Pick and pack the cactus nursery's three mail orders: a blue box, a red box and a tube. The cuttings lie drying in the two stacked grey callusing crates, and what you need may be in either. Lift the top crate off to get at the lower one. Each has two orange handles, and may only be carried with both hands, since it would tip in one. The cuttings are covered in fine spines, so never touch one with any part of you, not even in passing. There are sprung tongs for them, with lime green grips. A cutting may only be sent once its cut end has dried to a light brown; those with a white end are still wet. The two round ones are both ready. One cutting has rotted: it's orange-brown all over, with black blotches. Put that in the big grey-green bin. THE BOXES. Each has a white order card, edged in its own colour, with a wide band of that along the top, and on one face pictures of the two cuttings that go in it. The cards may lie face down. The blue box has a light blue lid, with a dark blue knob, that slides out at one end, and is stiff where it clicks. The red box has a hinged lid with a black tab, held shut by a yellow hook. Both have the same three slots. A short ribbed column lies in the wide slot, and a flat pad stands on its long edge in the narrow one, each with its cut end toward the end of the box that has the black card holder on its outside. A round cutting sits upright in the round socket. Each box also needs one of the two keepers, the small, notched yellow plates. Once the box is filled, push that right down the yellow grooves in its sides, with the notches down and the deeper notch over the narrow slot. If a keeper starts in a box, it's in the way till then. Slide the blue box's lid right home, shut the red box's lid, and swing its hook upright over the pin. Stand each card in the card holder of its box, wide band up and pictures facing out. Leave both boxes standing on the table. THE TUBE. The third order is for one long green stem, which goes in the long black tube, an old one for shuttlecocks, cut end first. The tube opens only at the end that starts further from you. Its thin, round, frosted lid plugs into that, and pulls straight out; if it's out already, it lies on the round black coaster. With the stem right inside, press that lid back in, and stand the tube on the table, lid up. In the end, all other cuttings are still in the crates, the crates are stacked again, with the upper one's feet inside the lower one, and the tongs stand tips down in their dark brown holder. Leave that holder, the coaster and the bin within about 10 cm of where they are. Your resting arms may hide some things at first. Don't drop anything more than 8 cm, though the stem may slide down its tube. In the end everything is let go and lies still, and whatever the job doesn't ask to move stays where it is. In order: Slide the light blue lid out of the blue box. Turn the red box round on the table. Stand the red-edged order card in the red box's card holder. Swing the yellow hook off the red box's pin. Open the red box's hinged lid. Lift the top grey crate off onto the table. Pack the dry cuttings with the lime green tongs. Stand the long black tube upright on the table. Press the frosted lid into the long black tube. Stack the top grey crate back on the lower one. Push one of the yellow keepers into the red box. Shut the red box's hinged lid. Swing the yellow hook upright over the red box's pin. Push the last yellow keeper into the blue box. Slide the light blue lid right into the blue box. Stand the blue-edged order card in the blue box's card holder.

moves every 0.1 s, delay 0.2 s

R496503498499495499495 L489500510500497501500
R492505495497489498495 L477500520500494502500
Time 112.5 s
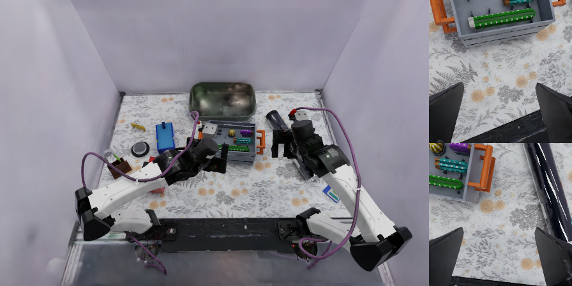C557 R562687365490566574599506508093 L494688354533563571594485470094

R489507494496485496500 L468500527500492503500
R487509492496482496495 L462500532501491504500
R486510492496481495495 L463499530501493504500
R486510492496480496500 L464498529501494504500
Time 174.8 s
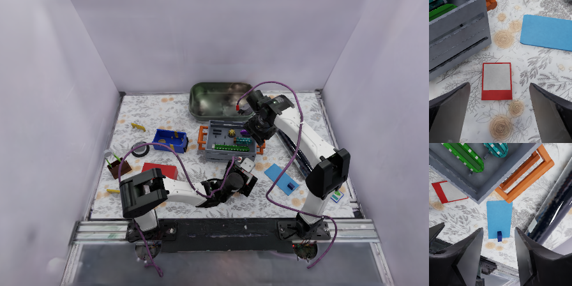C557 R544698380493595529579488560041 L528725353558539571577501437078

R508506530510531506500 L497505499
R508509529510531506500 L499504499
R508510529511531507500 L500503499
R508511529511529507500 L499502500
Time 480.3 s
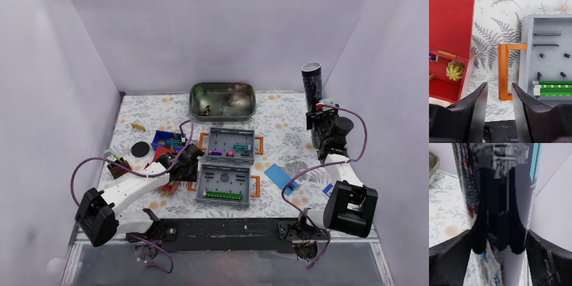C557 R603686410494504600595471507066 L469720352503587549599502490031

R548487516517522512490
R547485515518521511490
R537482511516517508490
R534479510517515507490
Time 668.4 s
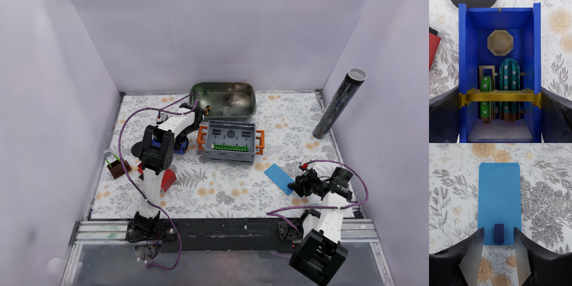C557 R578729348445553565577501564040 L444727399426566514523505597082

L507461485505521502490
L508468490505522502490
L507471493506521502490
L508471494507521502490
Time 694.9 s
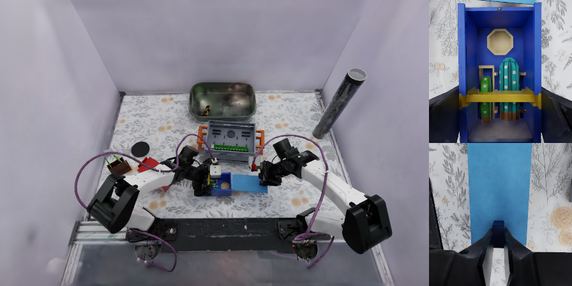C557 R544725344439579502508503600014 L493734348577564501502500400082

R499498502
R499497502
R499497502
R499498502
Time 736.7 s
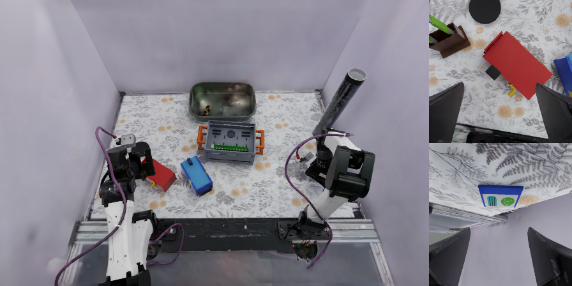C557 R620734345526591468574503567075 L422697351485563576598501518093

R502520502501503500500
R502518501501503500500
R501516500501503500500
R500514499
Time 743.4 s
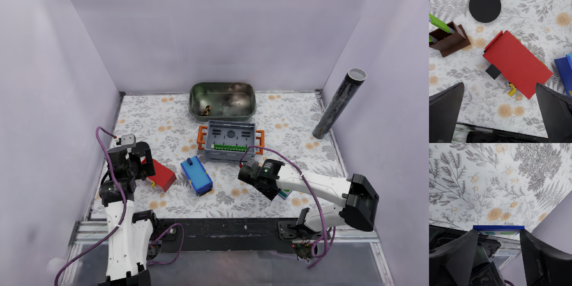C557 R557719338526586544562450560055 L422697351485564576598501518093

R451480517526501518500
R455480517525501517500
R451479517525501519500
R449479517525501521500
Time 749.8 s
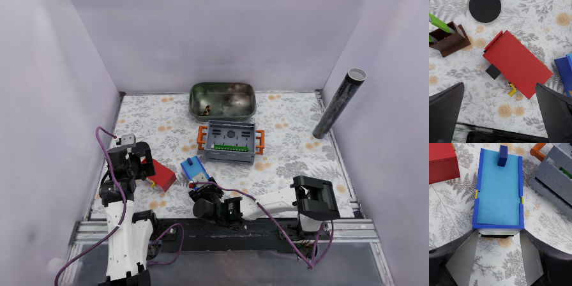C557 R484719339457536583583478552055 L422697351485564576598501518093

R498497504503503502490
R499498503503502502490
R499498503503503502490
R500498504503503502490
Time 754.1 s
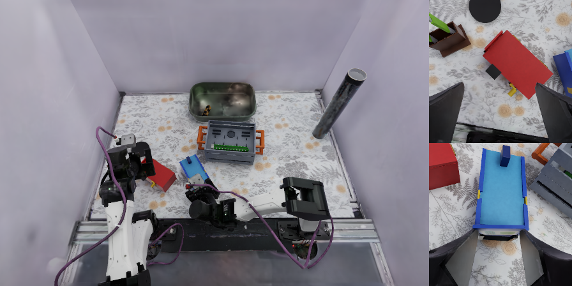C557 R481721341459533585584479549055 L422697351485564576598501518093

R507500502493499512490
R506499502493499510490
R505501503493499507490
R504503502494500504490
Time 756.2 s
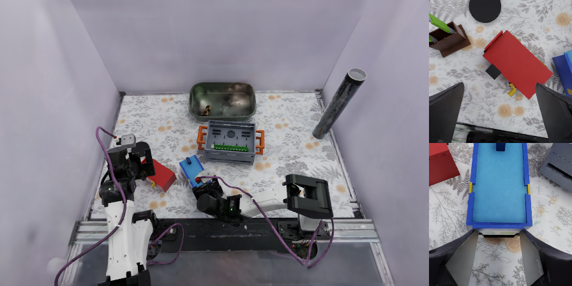C557 R483727342454540580586496551055 L422697351485564576598501518093

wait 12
R501499501500500499519
R501499501500500499519
R501499501500500499517
R499498500
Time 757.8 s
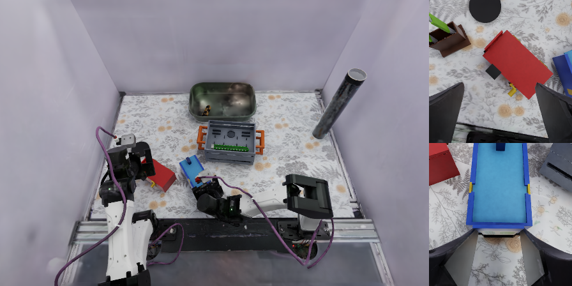C557 R484727342455540580586495551072 L422697351485564576598501518093

R498498499
R498498499
R498498499
R497489500
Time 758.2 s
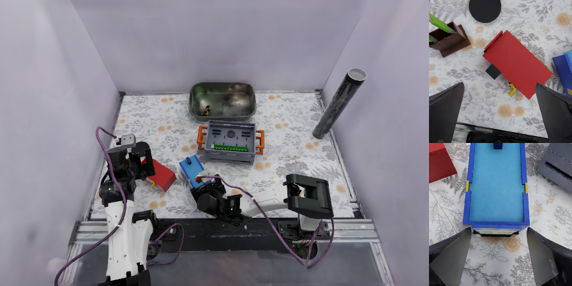C557 R484728342455541580586495551073 L422697351485564576598501518093

R497480500
R499467496
R499457493
R502450486
R508449481
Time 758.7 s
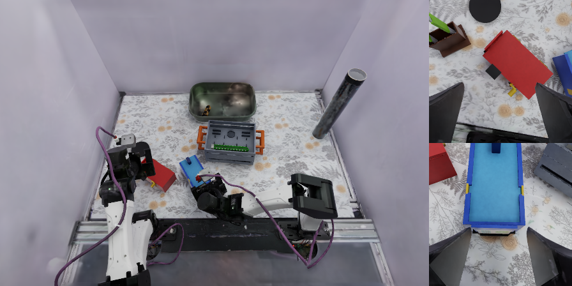C557 R485721342455540580586495551073 L422697351485564576598501518093

R507466482
R506483489
R504498498500503498500
R502504500500503498500
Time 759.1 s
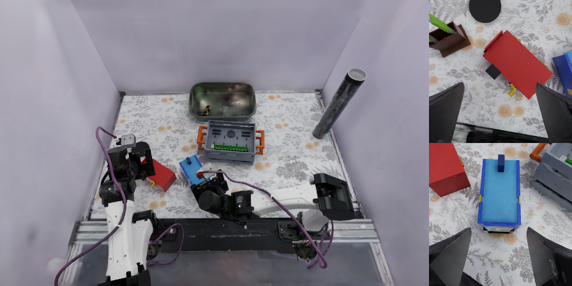C557 R486707337452539579585497553073 L422697351485564576598501518093

hold
R498500500
R497499500
R496500500
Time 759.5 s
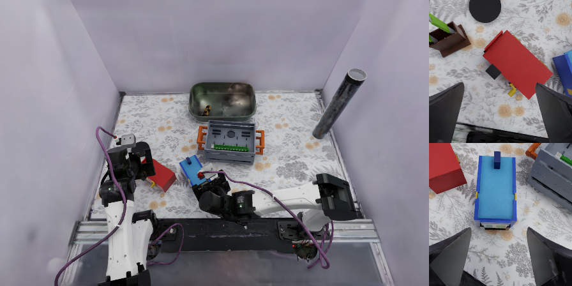C557 R488708338455541580586495551073 L422697351485564576598501518093

R497501499
R498502499
hold
hold
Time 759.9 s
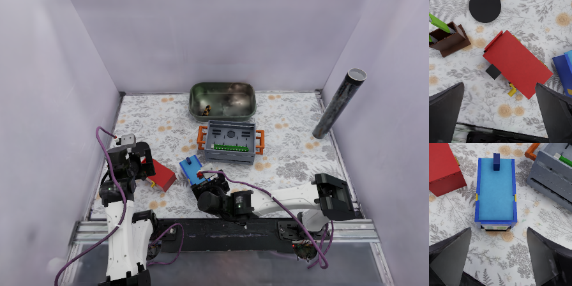C557 R487708338456540580586496550073 L422697351485564576598501518093

hold
hold
hold
hold
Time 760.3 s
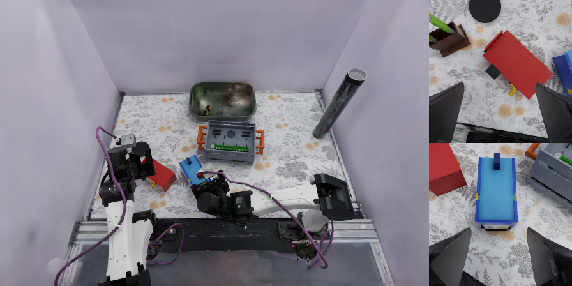C557 R487708338456540580586495550073 L422697351485564576598501518093

hold
hold
hold
hold
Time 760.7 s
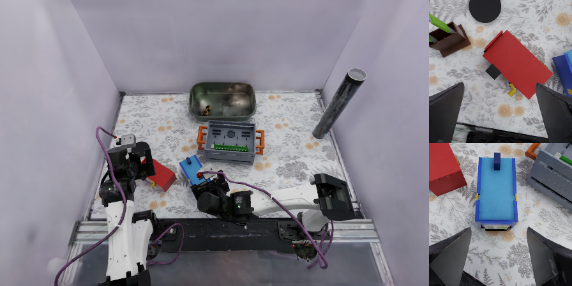C557 R487708338456540580586496550073 L422697351485564576598501518093

hold
hold
hold
hold
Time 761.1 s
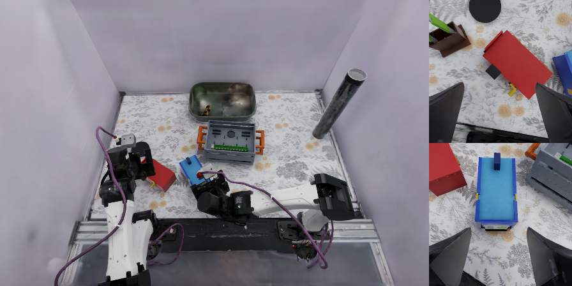C557 R487708338456540580586496550073 L422697351485564576598501518093

done
